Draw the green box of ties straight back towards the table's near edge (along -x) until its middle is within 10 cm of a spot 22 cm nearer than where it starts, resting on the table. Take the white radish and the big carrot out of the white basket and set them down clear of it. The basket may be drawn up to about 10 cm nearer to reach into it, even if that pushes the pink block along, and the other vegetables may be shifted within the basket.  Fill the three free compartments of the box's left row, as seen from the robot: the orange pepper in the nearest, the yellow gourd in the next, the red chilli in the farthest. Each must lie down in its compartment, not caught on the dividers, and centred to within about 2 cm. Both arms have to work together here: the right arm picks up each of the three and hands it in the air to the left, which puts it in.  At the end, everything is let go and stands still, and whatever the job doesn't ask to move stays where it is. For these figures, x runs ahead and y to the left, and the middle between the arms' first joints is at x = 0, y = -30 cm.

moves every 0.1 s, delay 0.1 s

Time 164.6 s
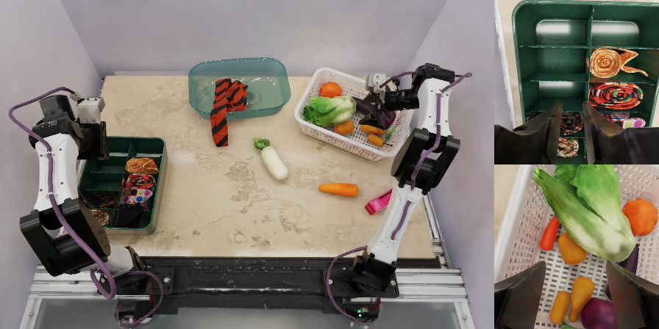C561 R590707411424558530523481595068 L401702371501586551600499499024

R504517506
R505515506
R505515506
R505516506
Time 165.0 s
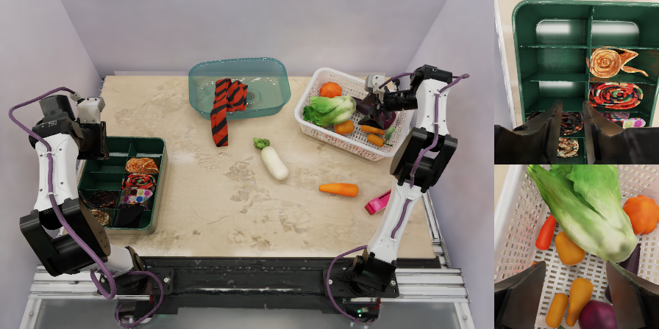C561 R591710412424557530523481595068 L401702371501586551600499499024

R504515504
R503512503
R503510502
R502508501
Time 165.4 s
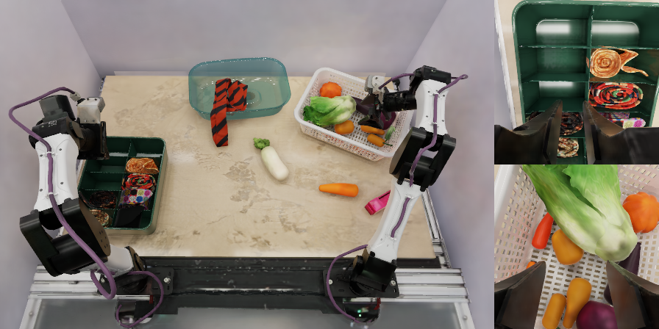C561 R592711413424557530523481596068 L401702371501586551600499499024

R502508501
R502508501
R502508500
R501506499
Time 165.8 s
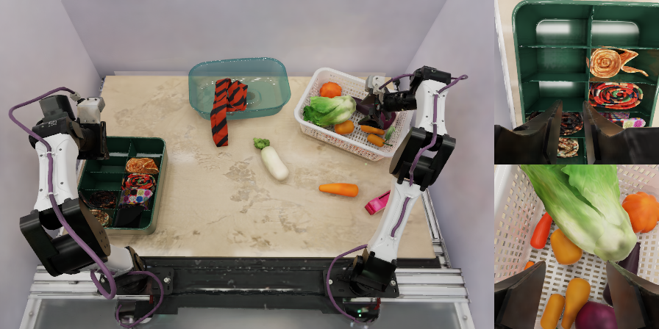C561 R592712414423557529523481596068 L401702371501586551600499499024

R500502499
hold
hold
hold
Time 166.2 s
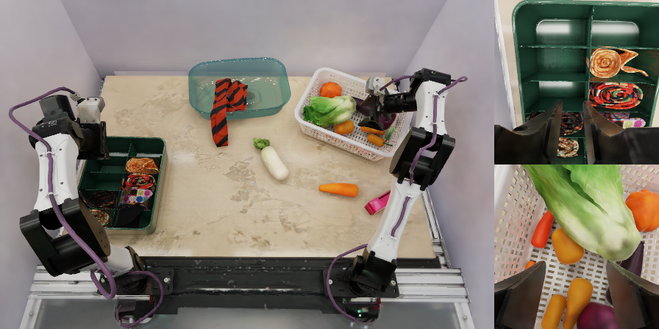C561 R592714413422556529523482596068 L401702371501586551600499499024

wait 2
R499511502494503501500
R497521504488507502500
R496532505482511503500
R496539505478513504500
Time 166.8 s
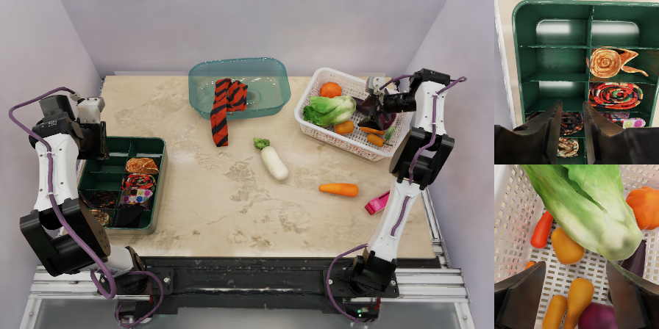C561 R593716414422556528526487596068 L401702371501586551600499499024

R494538506481512502500
R491536507484509501500
R489530506489506499500
R489530505491504498500
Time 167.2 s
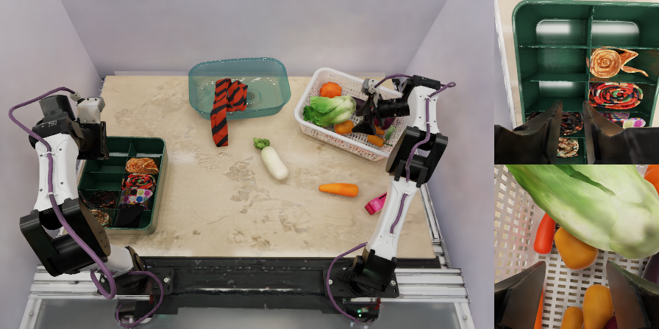C561 R591726415421556526536507593068 L401702371501586551600499499024

R490531503493503497500
R491530502495502497500
R492529501496501496500
R495521502498501496500
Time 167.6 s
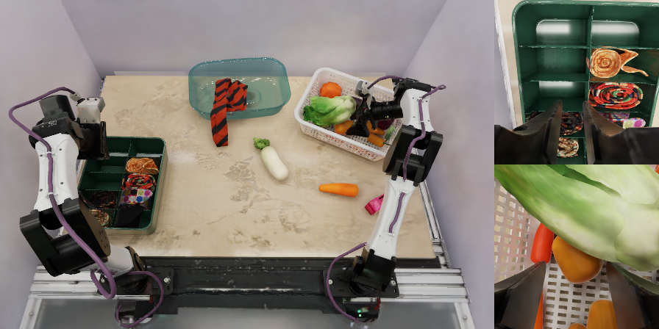C561 R588732416421556525538512592068 L401702371501586551600499499024

R496517503499501495500
R496517502499501495500
R496516502499500495500
R495514502499500495500
